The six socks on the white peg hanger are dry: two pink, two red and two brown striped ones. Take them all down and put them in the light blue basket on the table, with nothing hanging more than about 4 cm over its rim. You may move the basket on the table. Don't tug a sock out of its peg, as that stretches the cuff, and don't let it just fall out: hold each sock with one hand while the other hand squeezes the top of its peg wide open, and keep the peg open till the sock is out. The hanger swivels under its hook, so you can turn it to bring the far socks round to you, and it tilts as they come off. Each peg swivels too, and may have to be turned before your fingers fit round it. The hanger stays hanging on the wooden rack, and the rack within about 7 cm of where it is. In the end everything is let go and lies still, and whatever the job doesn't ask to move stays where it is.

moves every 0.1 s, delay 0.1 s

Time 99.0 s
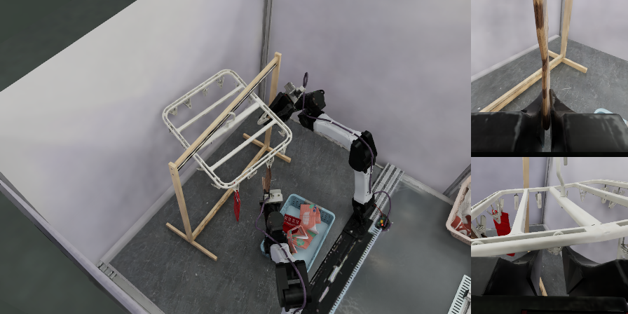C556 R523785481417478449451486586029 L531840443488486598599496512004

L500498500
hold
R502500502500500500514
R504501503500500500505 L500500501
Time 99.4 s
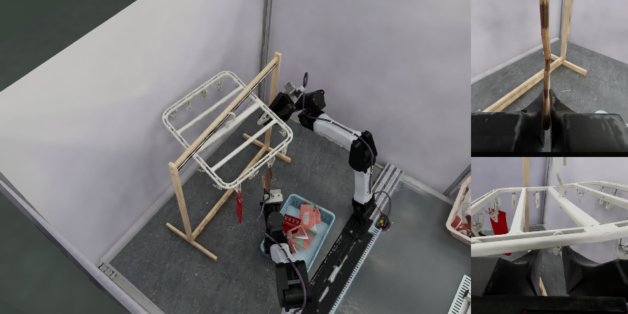C556 R523785481417478449451486586031 L531839443488484598599496512004

R508501505500500500520 L501501501
R511502507500501500513 L501503501498499500497
R522504514498503498515 L501508504498492500497
R531506519496505497500 L500511506498486500497
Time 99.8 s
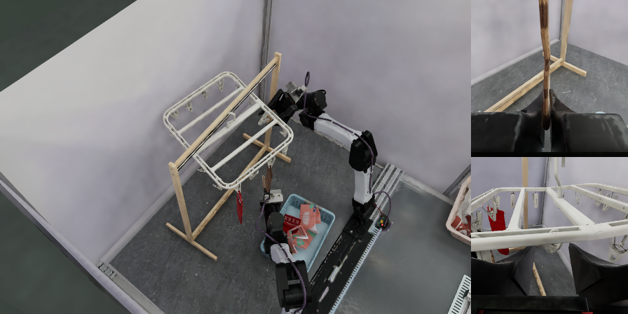C556 R524784483416477450452486587052 L532839443487483598599496512004

R541505516495508497500 L499515509498479500497
R546503511496511497500 L494519511498474501497
R534500502498508498500 L489519511497478501497
R533497492499511500500 L486516509497477502497
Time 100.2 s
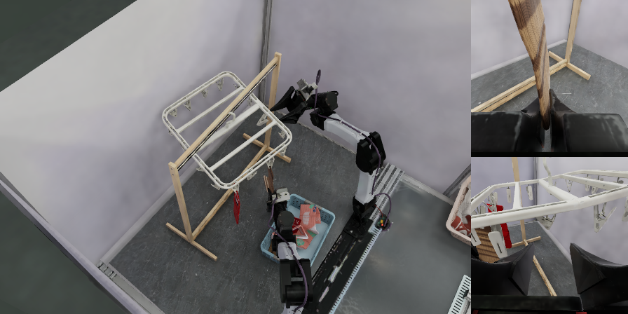C556 R536787490411478461462492592054 L535841444473483595596495526004

R531502489499514500500 L485511507498476502497
R527510492497515499500 L488507507499478502497
R527506492498518500500 L492508507498478502497
R526505491498520501500 L491509504497477502497
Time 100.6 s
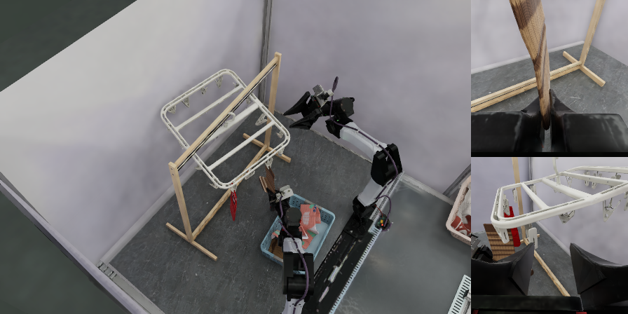C556 R547785484407478470471491595054 L535842445456483588590494544004

R522512493495519499500 L491509503497478502497
R520512489495521499500 L492510502496478502497
R518511487495522499500 L492511501495477502497
R514516489494521498500 L493512502495479502497
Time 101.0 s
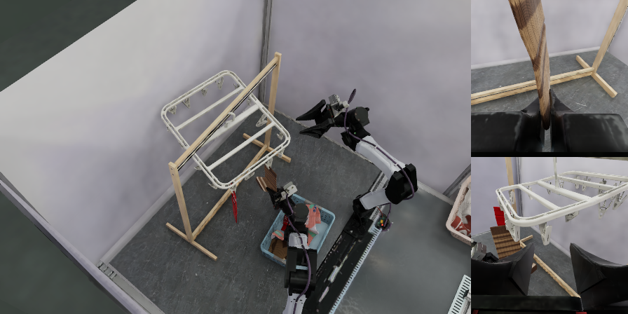C556 R556784476404476486488490599054 L534842446440482578580493560004

R509516483494521498500 L494512502495485502497
R504518481494521497500 L494513501494490503497
R500522484492521496500 L495513501494495503497
R496522485493523495500 L498513504494497503497
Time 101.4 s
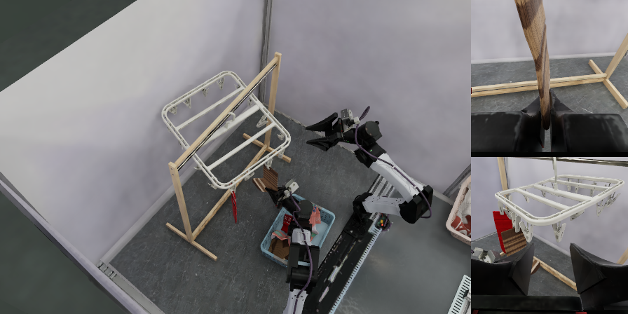C556 R562783464404472501504491599054 L533841445429482568570493571004

R492523487493526495500 L500513506495499502497
R488524490494526494500 L500513506495499502497
R483525494495530493500 L500513506495500502497
R480521498496535493500 L500510503495500502497
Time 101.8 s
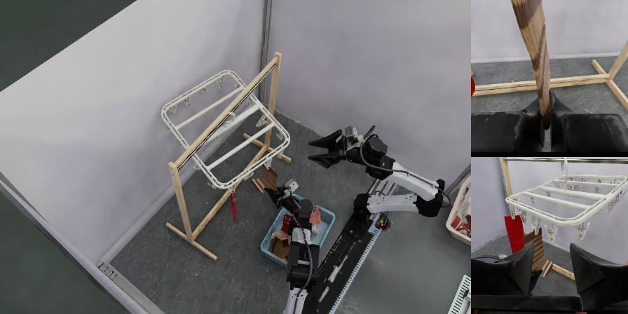C556 R562784450405472512514495599054 L533843446428482567569494572004

R480517500498533494500 L500506501496500501497
R473514501499534496500 L500504501
R470508504499536499500 L500503501
R472501499499531502500 L500502501
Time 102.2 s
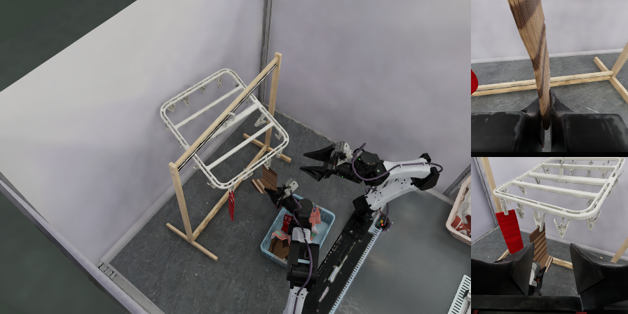C556 R555790444408479533535494593054 L533844446428484567569497573004

R470498495498527503500
R473491500497525506500
R476482500496522509500
R483476499496516511500
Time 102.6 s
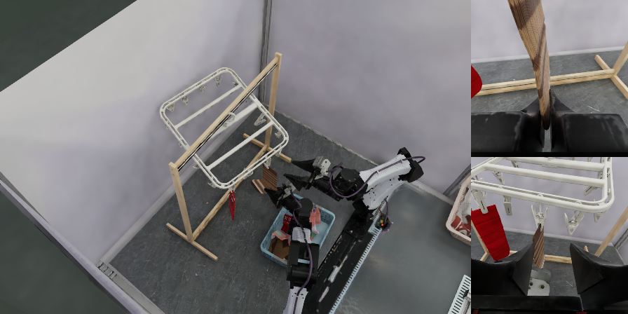C556 R543797442418483555557487581054 L533845446428485568569499573004

R486478499496511510500
R487481500497507509500
R485483498497505507500
R483487497498503505500
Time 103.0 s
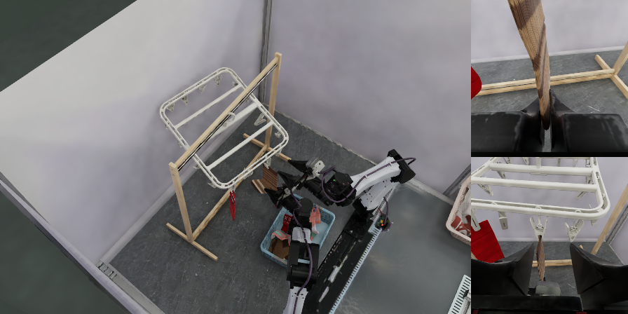C556 R540794443427481566568492573054 L533845446428485568569499573004

R483491497499502504500
R484493497500502504500
R484493497500502504500
R484492497500502503500
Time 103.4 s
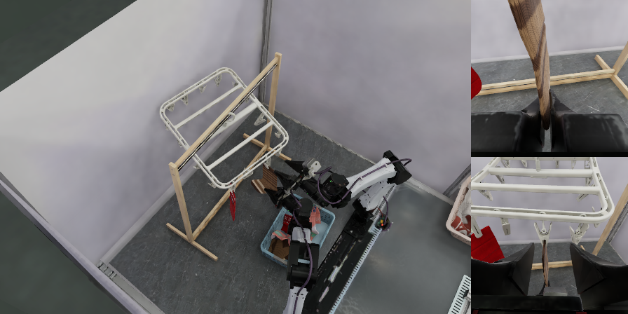C556 R537793443429481568570494571054 L533845446428485568569499573004

R486491498500501503500
R489491498500500504500
R491493498500500504500
R491494497500499503500
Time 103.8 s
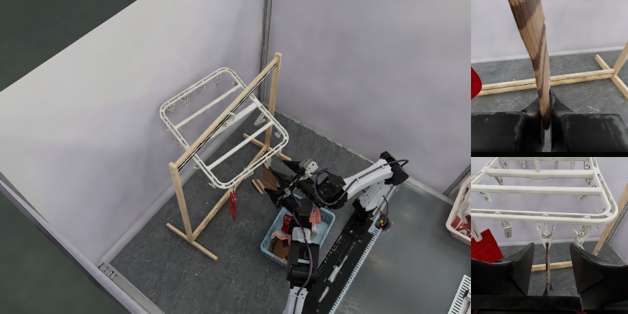C556 R535793443431480570572495569054 L533845446428485568569499573004

R491495497
R491494497
R491494497
R492495497
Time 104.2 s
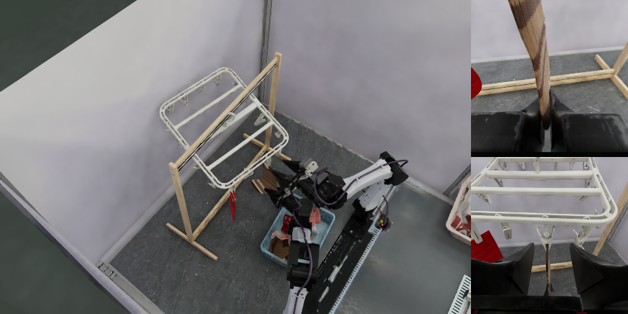C556 R534792443432480570572496569054 L533845446428485568569499573004

R494497497
R496498497
R498497498
R499497498
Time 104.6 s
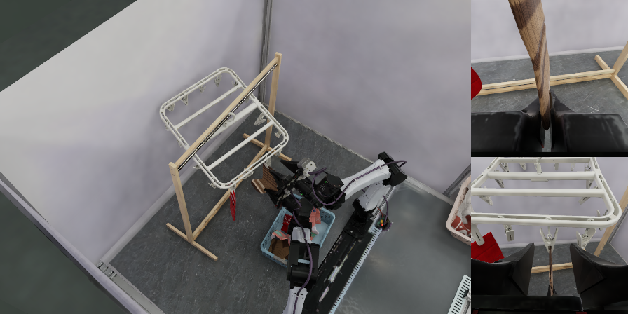C556 R533792442432480570572496569054 L533845446428485568569498573004

R499498499
hold
hold
hold
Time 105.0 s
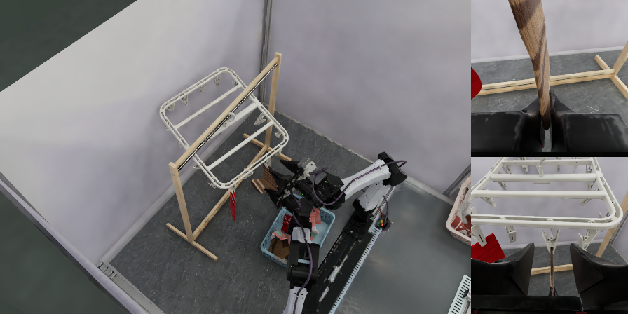C556 R533791442431479569571496570054 L533845446428485568569498573004

hold
R493503507
R488505512
R484507515
R483510511501498498500
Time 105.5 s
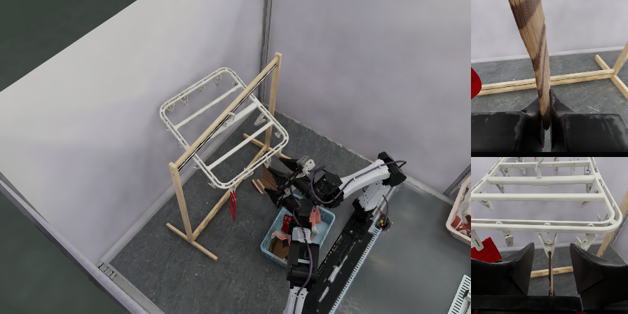C556 R531791445432478570572497569054 L533845446428485568569498573004

R485510505501497497500
R487509503500497498500
R488507503
R489506503
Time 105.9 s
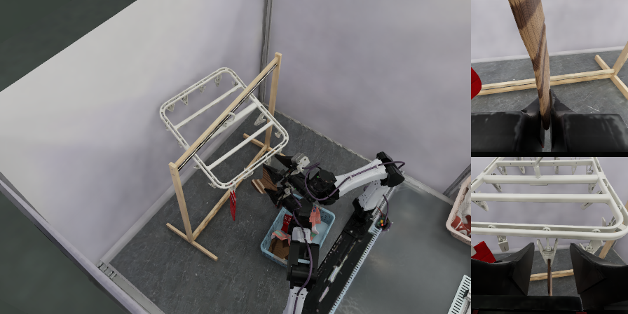C556 R527792448431477569572496570054 L533845446428485568569498573004

R489506504
R490506504
R491506504
R493506502
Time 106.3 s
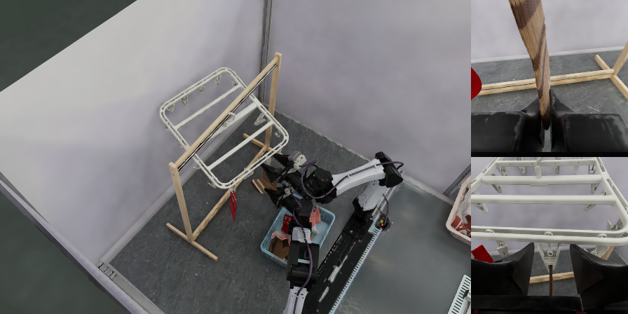C556 R525792450431478569571496570054 L533845446428485568569498573004

R495505500
R497504499
R498504499
R498503499
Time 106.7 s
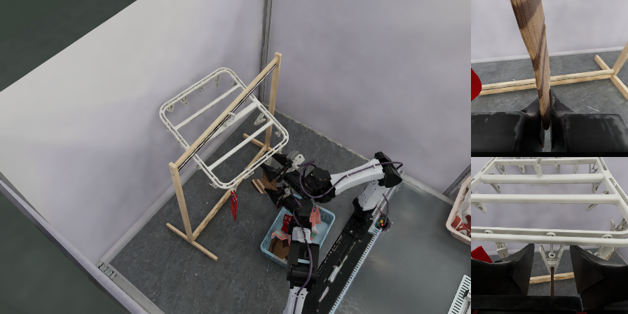C556 R524793450431478569571496570054 L533844446428484568569498573004

R498503499
R499503500
R499503500
R500502500
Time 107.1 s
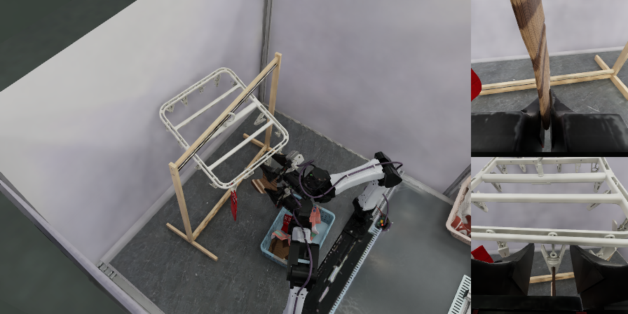C556 R523793450430479568571496571054 L533844446428484568569498573004

hold
hold
hold
hold
R501501501500501500460
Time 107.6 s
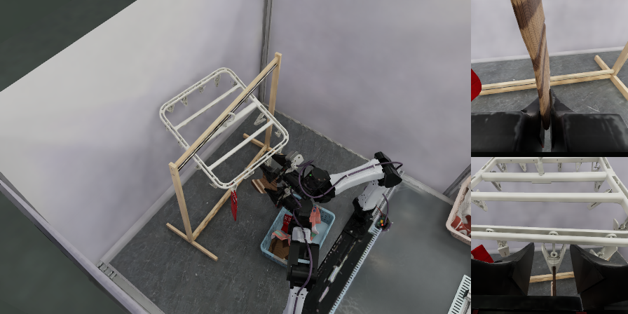C556 R523794450430479568570496571054 L533844446428484568569498573004

R501501501500501500460
R501501501500501500460
R501501501500501499480
R501501501500501499482
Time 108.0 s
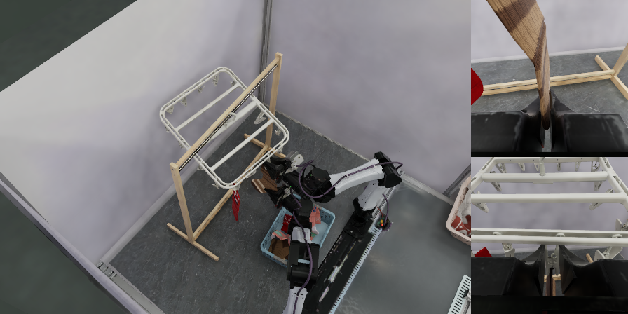C556 R523793450430479568570496571018 L533844446428484568569498573004

R501501501500501499482
R501501501500501499482
hold
hold
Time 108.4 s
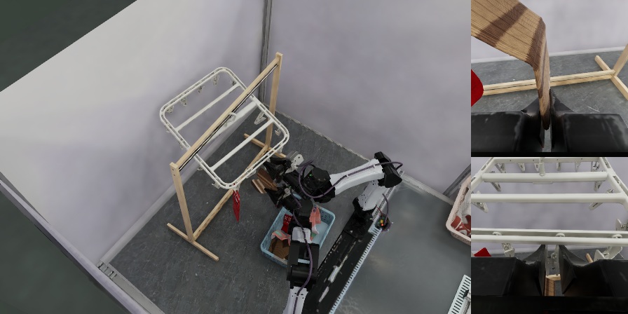C556 R523793450430479568570496571018 L533844446428484568569498573004

hold
hold
hold
hold
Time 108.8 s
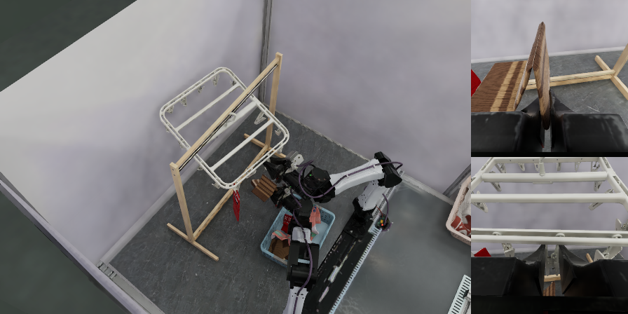C556 R523793450430479568570496571018 L533844446428484568569498573003

hold
hold
hold
hold
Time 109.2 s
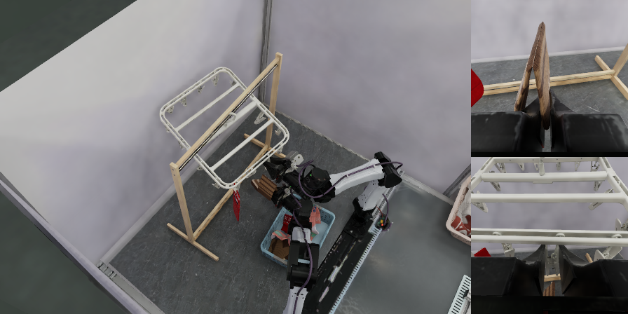C556 R523793450430479568570496571018 L533844446428484568569498573003

hold
hold
hold
R504494497 L508496492497499499497
R508486493 L515492484494499499497
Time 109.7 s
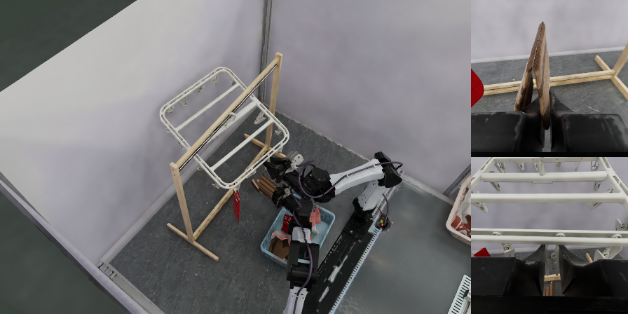C556 R523793450430479568570495571018 L533844446428484568569498573003

R510482492 L524495474490497497497
R512478490 L530496465488496496497
R512477491 L528498461487495495497
R512478492 L524504457484493495497
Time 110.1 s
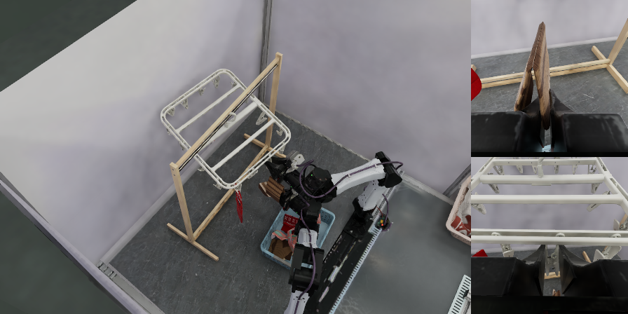C556 R525792449431481570572494569018 L542844443429491570570501571003

R512478493501498503490 L521510454481492495497
R511479494500498504490 L519511453480492496497
R510481495500498504490 L519503452479492495497
R508483496500498504490 L517494450478492495497
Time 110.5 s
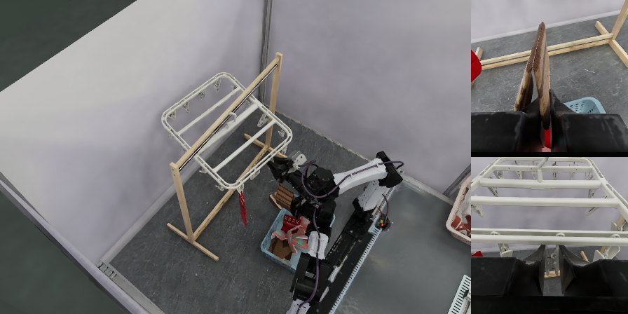C556 R526789448431481570572493569018 L552847434428507569569509572003

R508485497500498504490 L509490454482492496497
R507485497500497504490 L505494448478492496497
R507485497500497504490 L503498442475493495497
R507485497500497504490 L502510447473495495497
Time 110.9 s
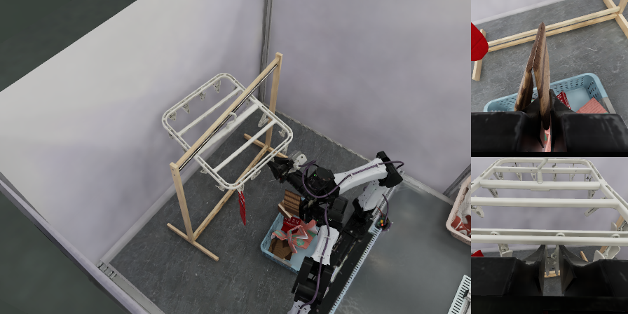C556 R526789447432481570572493568018 L559845426427524564568513572003

R506486497500497504490 L501525451470498495497
R504490497500498503490 L503540468469501499497
R500495498 L506546485470504501497
R498499499 L507536496477505502497
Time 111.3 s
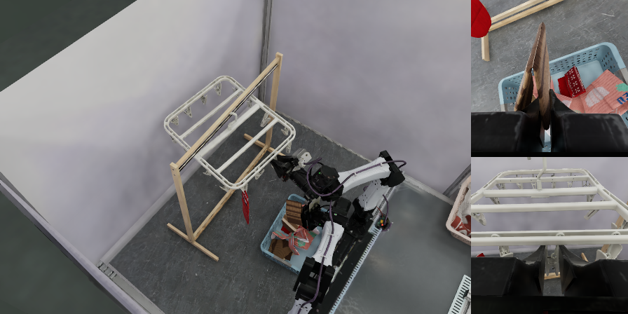C556 R529785447431479570572495570018 L561851418429543556569524569004

R497500499 L511527506479508503497
R497500499 L514518514478512504497
R498500499500499501504 L515517520478514505497
R498500499 L513522518477515507497
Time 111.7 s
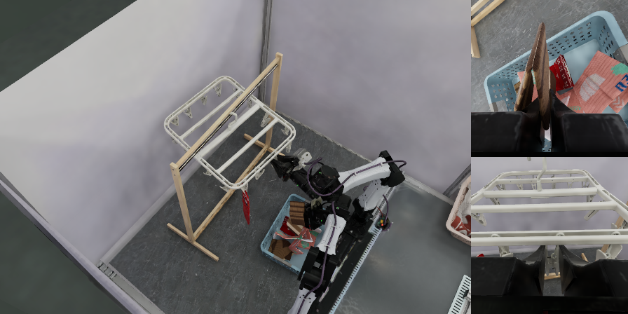C556 R529785447431479570572495570018 L567861423434554552574535558004

R498500499500499501514 L509527511477513506514
R498500499500499501506 L507531509478512505500
R498501499500499501519 L502520503483509505515
R499502499500500500510 L498507499488506505500
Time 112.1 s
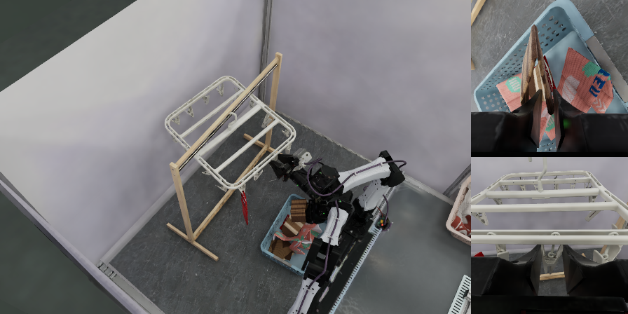C556 R528785447431479569571495570030 L572871430439562550579545541016

R504504495500500500524 L496495495492504505519
R509505491500501499516 L497489493494502504517
R518507483500501499511 L500481489495501505515
R517509488 L500483489495501505500
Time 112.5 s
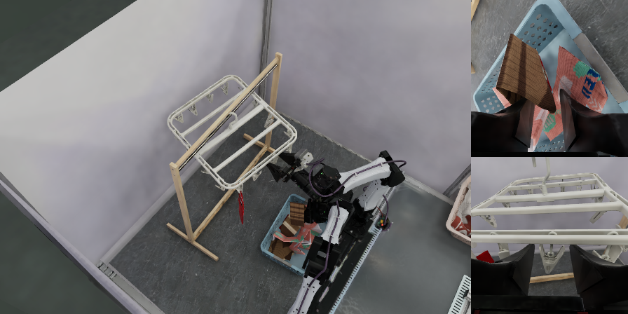C556 R529783444430477567570497572054 L573872431441564549580547537036

R515511496500503497500 L498487490496501505500
R511510506500505497500 L496494489496501505500
R509510508499505497500 L495496490496500505500
R507512507500504496500 L495496491496500505500
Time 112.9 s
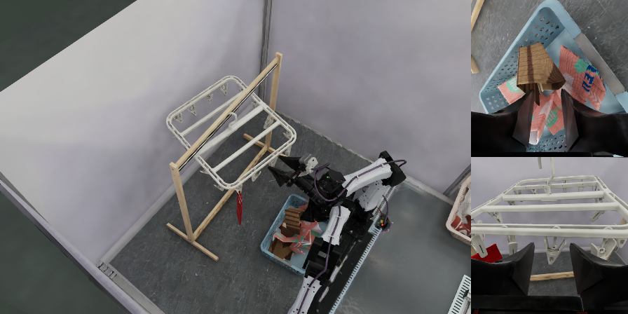C556 R531782440429476566568498573054 L574869431441564549581547536039

R506513507500504496500 L495496491496500505500
R505511505500503496500 L495496493497500504500
R504506504500503497500 L497496496499500503500
R502502502 L497496499
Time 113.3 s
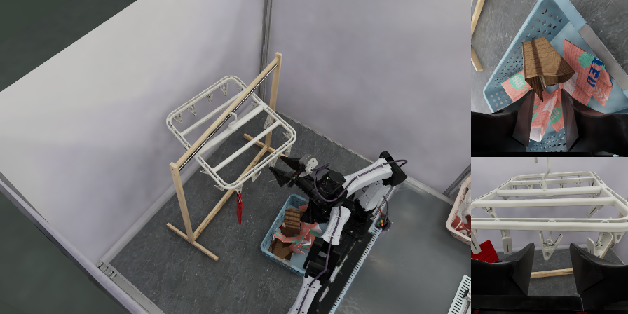C556 R532785441430478568570496571054 L573869429440565546580550533039

R501501501 L498496501
L498496502
L499497502
L499497502
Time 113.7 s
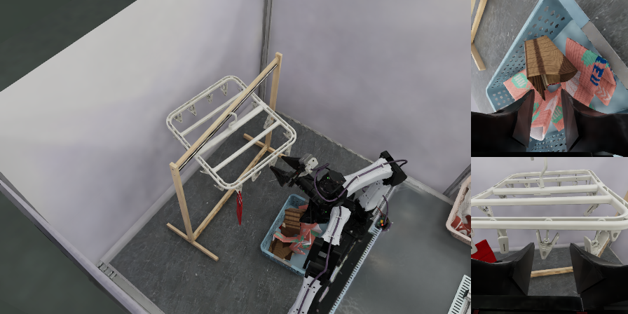C556 R533785442431479569572495570054 L573869428439564546579552533039

L500498502
L500498502
L501499501
hold
